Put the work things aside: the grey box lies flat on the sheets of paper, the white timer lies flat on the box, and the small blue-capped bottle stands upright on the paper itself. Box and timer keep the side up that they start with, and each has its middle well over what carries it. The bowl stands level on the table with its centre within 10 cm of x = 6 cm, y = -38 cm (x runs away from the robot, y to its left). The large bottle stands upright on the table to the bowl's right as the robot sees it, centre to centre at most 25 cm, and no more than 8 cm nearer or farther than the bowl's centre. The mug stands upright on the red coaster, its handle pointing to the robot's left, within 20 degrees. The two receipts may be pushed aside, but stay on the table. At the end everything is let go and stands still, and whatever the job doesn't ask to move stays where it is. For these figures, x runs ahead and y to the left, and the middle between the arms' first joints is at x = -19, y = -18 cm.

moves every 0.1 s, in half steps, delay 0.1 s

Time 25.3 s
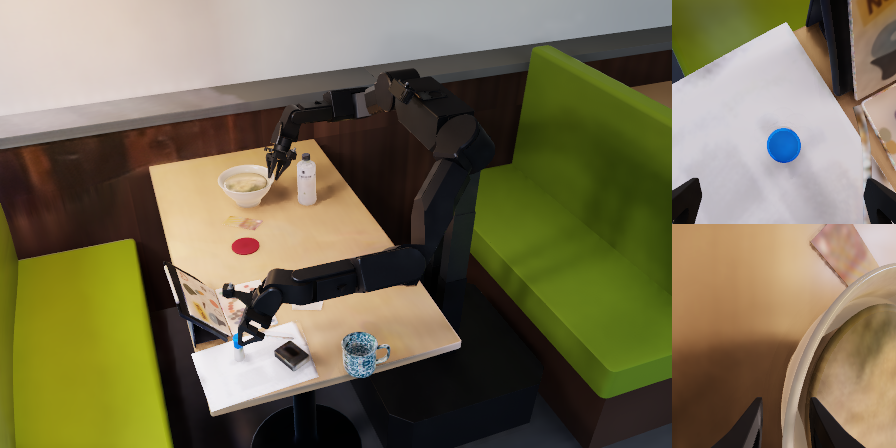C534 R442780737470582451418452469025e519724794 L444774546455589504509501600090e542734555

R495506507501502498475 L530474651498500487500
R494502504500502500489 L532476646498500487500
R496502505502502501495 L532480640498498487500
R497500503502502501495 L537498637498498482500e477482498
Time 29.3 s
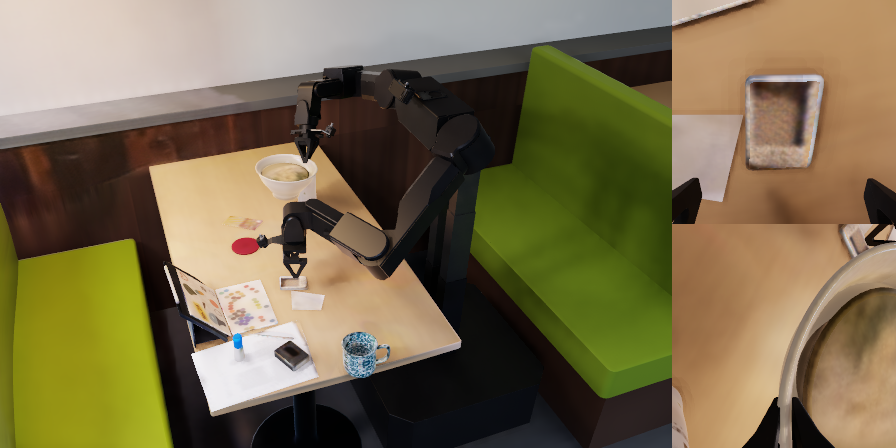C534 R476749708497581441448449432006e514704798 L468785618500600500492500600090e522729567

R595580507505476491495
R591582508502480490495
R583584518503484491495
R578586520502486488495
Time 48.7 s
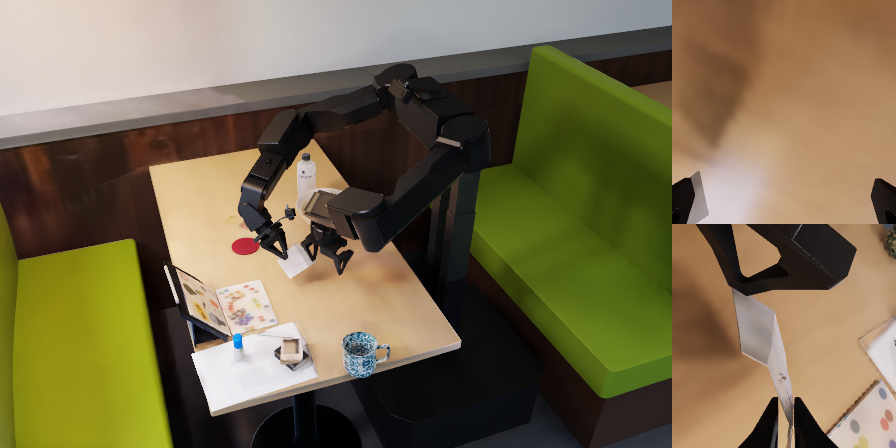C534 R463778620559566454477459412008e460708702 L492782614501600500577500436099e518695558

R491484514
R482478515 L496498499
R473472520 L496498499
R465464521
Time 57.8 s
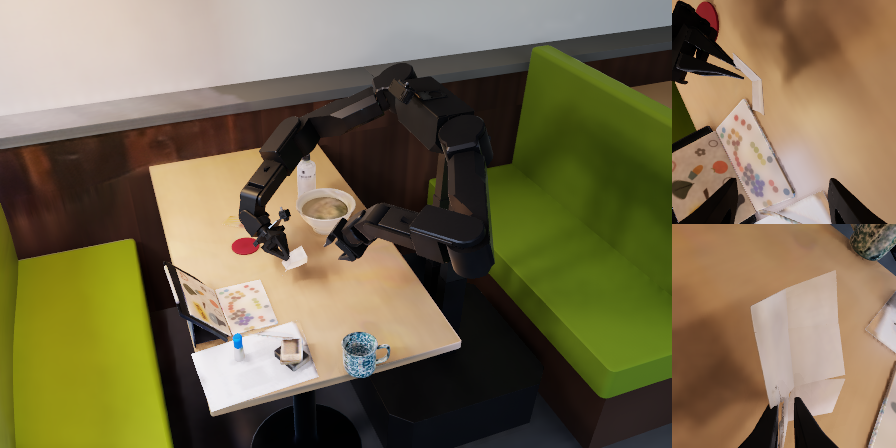C534 R464786626562551440452463420008e463719711 L492759598446578532577561482043e568695532

R523528496506494524493 L433512416499440485500
R518528498506496524493 L450514416502438484500
R516526497505496521493 L455510420502440488500
R515514501502496511533 L471512423505440487500e501520503
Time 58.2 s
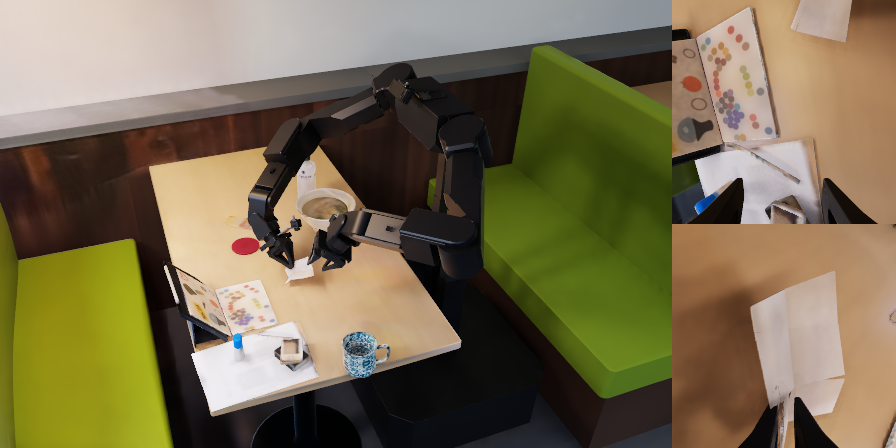C534 R467792625553563444460460418008e463720712 L482760584446584510584551518043e565696533

R509504503501498503533 L481516429507440486500e504526501
R503500503499498502525 L496522435511438487500
R501500504499500502505 L506524436513440488500
R501500504 L514522437515440488500
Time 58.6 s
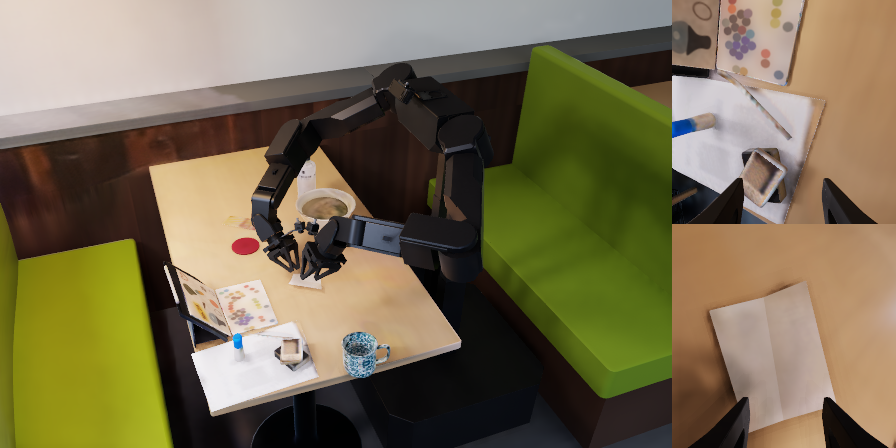C534 R468793624552564444461459417039e463721712 L480761573452588496572541556043e566699533

R502498505 L518520432512438490500
R489482517 L529520432512438491500
R476464530 L535520438515440493500
R462442535 L550520446517442495500
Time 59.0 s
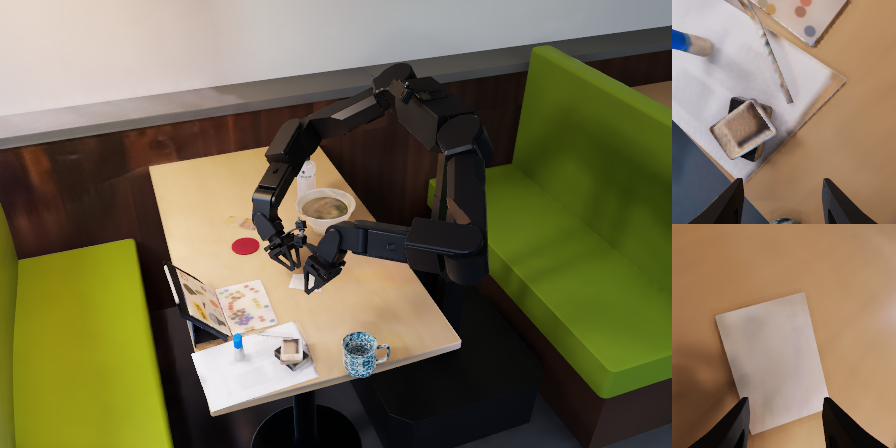C534 R468792626553564445462460417039e463720714 L483762563460591488545531584043e570701532

R452426533 L557518449514442497500
R451418523496500505500 L573516458515444499500
R459428519 L578514467515444501500e565508498
R476458508 L588514470515446501500e570502500
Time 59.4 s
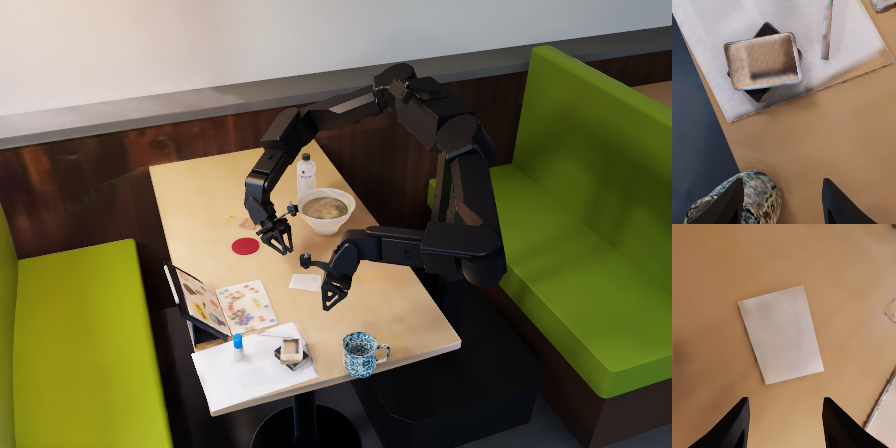C534 R461781634553564445461461417039e461714721 L496764550467593481497519598043e581701532

R485476499 L589514479516450504500
R493484495 L575510481509464503500
R493484495 L559506485505474504500
R493484495 L532506495502486501500
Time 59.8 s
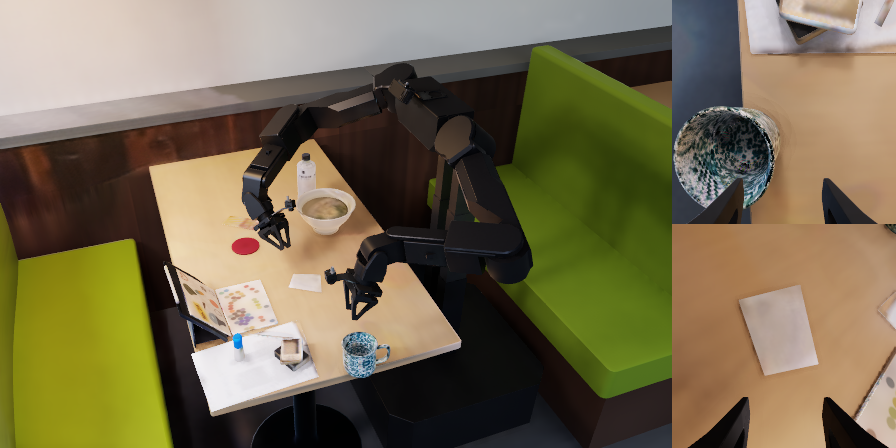C534 R461780635553564445461460417039e460712722 L510766546469593480467510594043e591700532

R491486497 L514506503
R492490497 L502504501
R496496499 L503504499
L503502497
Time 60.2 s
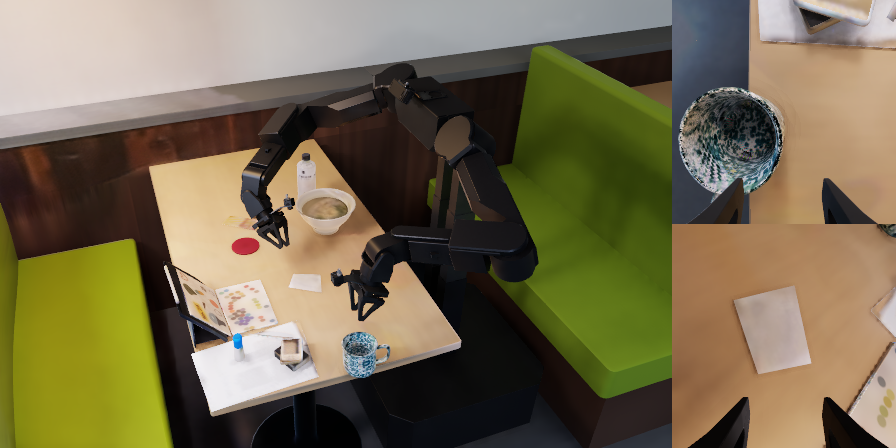C534 R460778634553564445462460417039e460711722 L511766546470593480466509593043e593699532

L503502499
L503504499
L503504499
L504504501
L502502501
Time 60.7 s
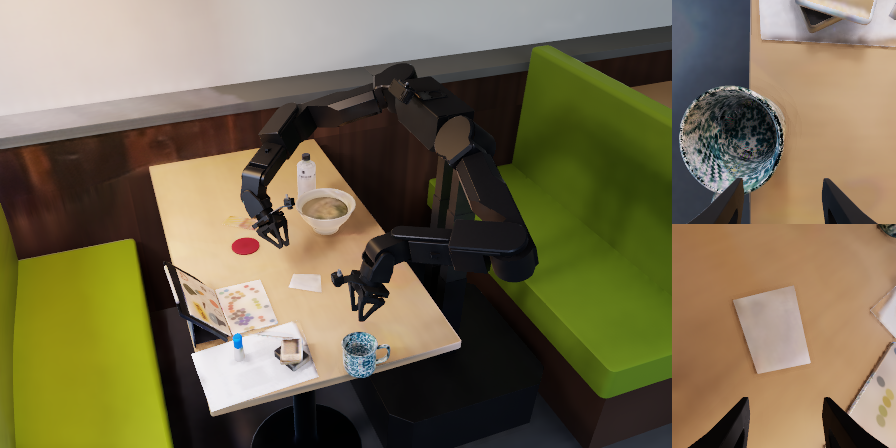C534 R460778634553565445462459417039e460711723 L511767546470593479466510593043e593699532

hold
R503490522 L497518497
R505480544 L494536493
R506462583 L491556490
R510450602 L489568483
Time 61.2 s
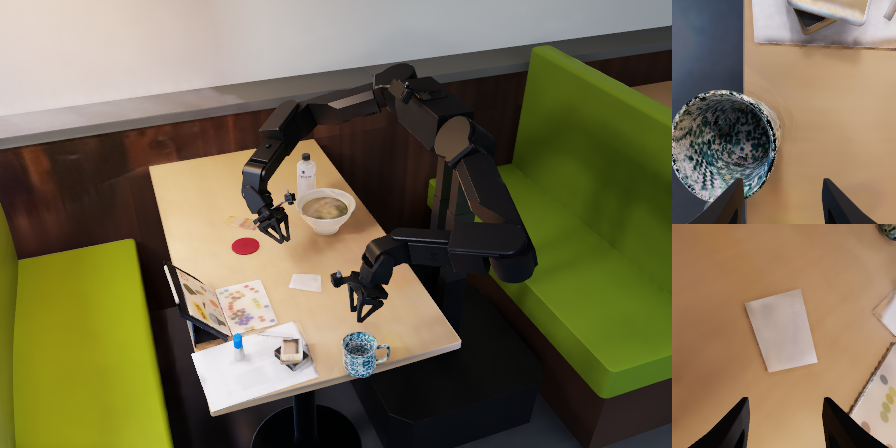C534 R460775642553564444461460417039e461708731 L510771547468593480467509594043e591701532

R516442612 L490568479
R521440612 L491564478
R525440611 L493556478
R523442611 L495548479
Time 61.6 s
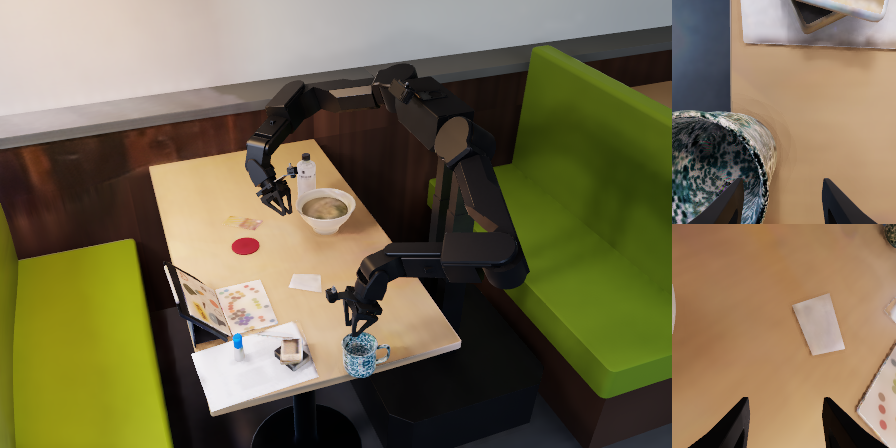C534 R462763666552564444460460417039e466699753 L507781545469593480467509594043e588707533

R521444612 L500530483499496497482
R520448614 L503518486499496497482
R520450609 L503510491499498497491
R520456608 L503508492
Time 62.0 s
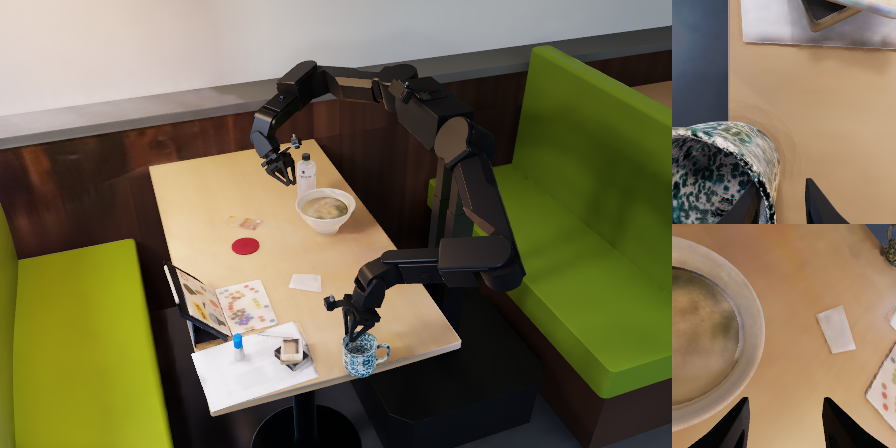C534 R464752685552563443461458418039e475691770 L506784544469593480466509594024e587709533

R517468583 L503508492499498497475
R514478561 L503508492499498497475
R511492528 L501506496501500498488
R508500507 L501506498501500498491
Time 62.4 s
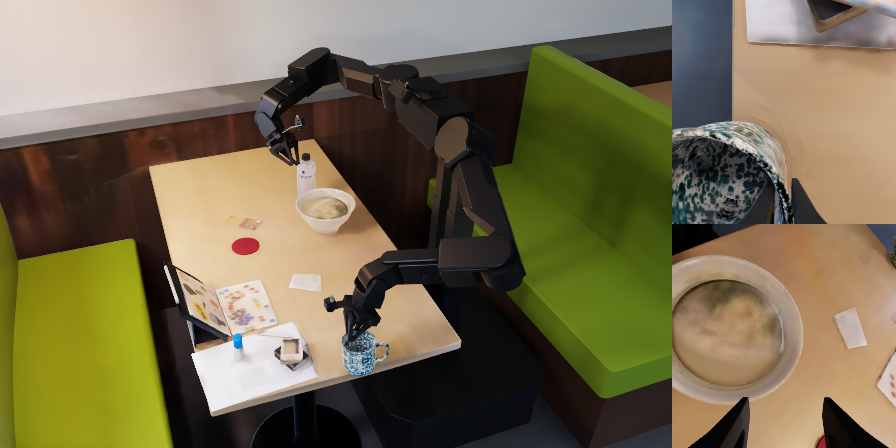C534 R466744701552564443461459418039e485685781 L507784543469593479466510594009e587709533

R506504500 L501506498501498498491
R506506502 L503506499501498498491
R506506502 L503506499
R506506502 L501506498
R504504501 L503490499
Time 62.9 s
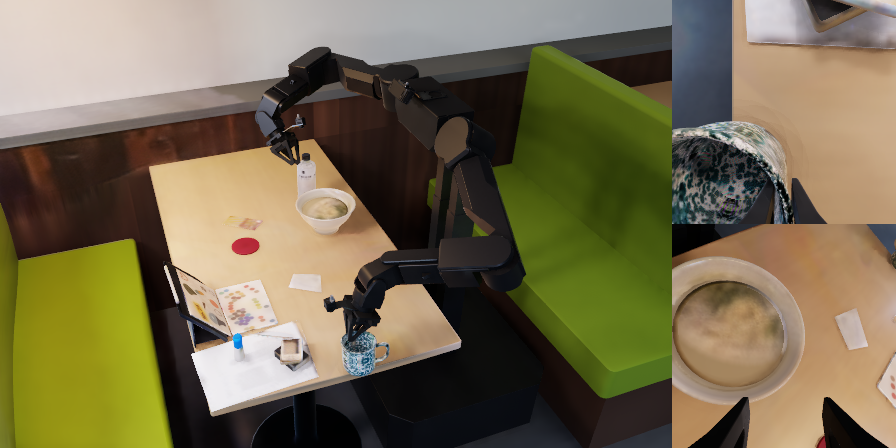C534 R466745701552564444461459417039e485684781 L507784543469593479466510594009e587709533

L501474498
L500458500
L496444499
L490450498498502506492
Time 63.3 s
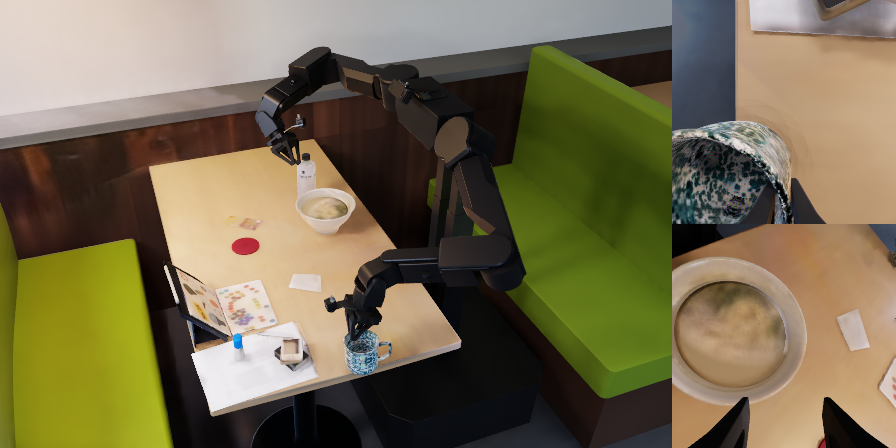C534 R466745701552564444462459417039e485684781 L509782543474594480466511593008e587707533

L485466499499502508492
L491480501
L492480499
L494482500
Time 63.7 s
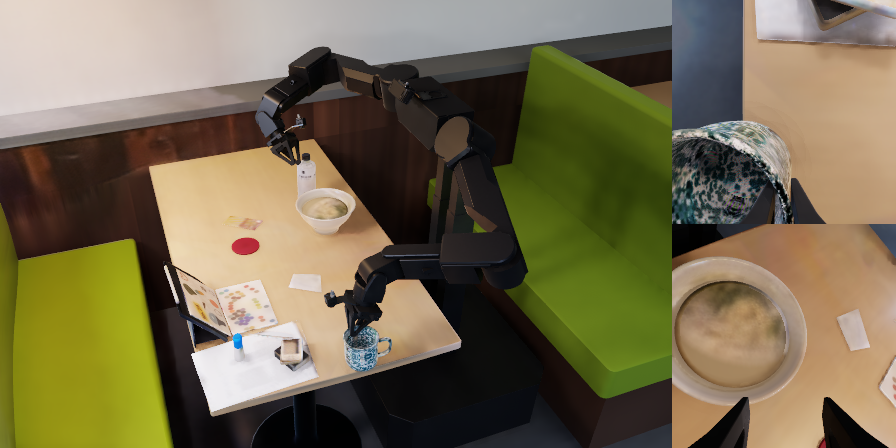C534 R466745701552564444462459417039e485684781 L508780543472594479466510593008e588706533

L494482500
L494484498
L494490498
L496492501
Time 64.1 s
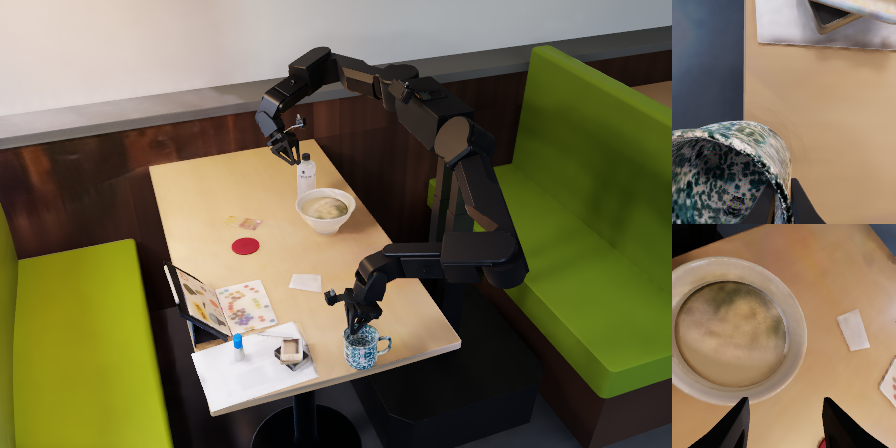C534 R466745701552564444462459417039e485684781 L508778543471594479466510593008e588705532

L497496501
hold
hold
hold
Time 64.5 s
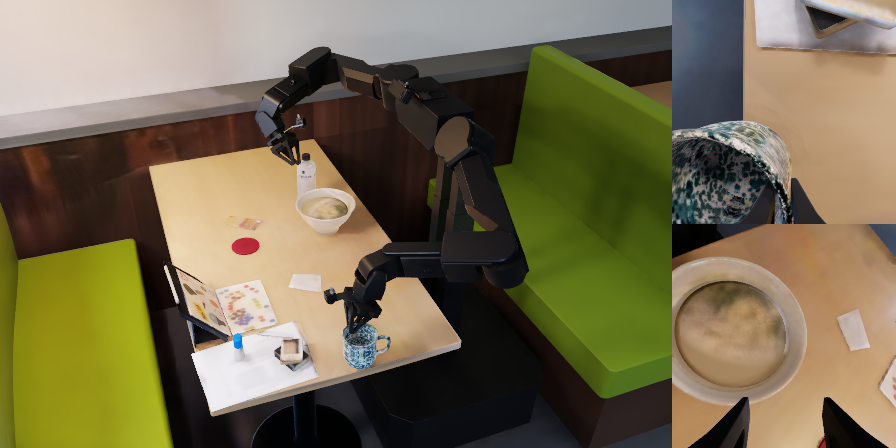C534 R467745701552564444462459417039e485684781 L507777543471593480466510594008e587706532

hold
L485500522500506500492
L473500545500514500492
L449502586500528500492
L438506618503534499492
L431508630504538501492
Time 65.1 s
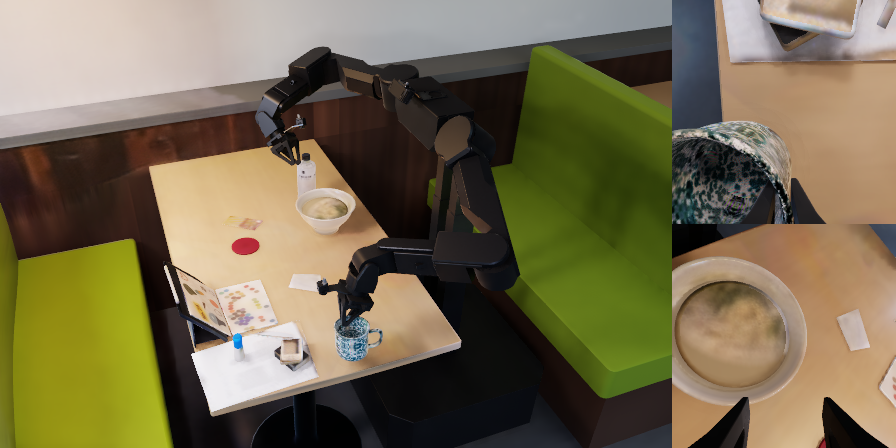C534 R466745701552564444462459417039e485684781 L499776554469593482478511597008e580709534

L432504626502538501492
L436504622500536500492
L434504623502536501492e413552534
L434506621503536499492e413548540
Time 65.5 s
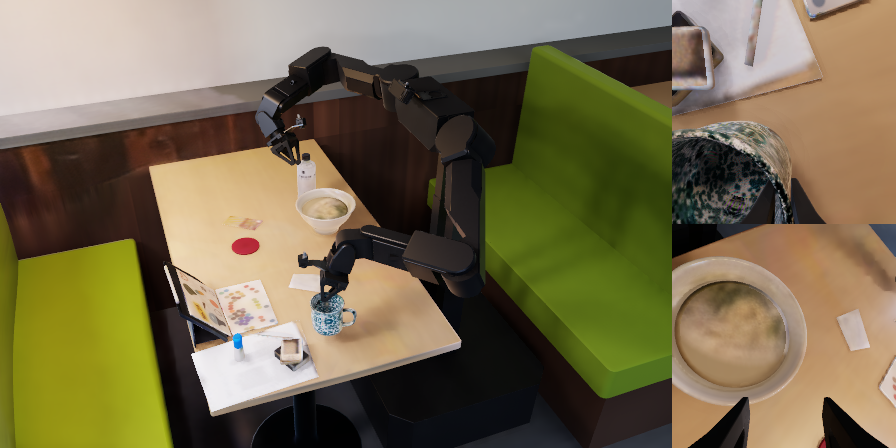C534 R467745701552564444462459417039e485684781 L486776579465593492505511599008e563717538

L433506614502532501492
L428504604497532501492
L430506604498532499492
L432510605498532499492
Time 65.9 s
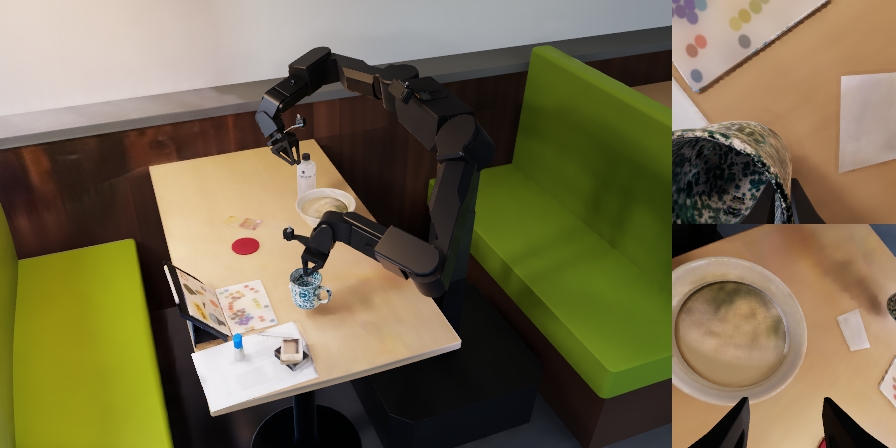C534 R467745701552564444462459417039e485684781 L474775602463593503529509595008e546723547

L432510605496532499492
L432512603496530499492
L429510606498530499492
L430510604498530499492
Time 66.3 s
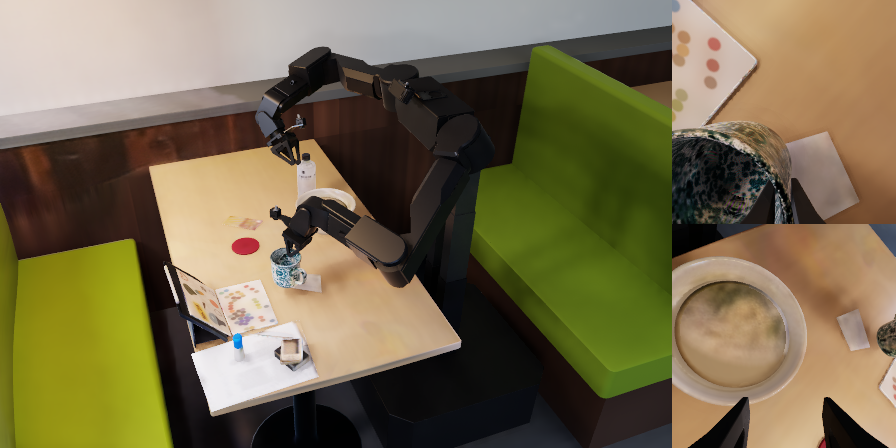C534 R467745701552564444462459417039e485684781 L461775625465593512552509585008e528724559

L430510604496530499492
L431510602497528497492
L430510604497528497492
L429510602496528499492
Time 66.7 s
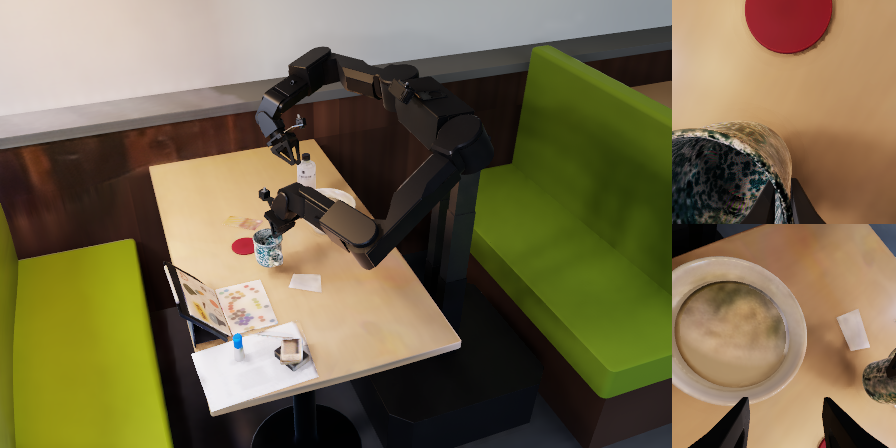C534 R467745701552564444462459417039e485684781 L449774647469593520571509570008e512721576

L427512601496528499492
L432516592494524498492
L434520582494522498492
L454538551494514498492
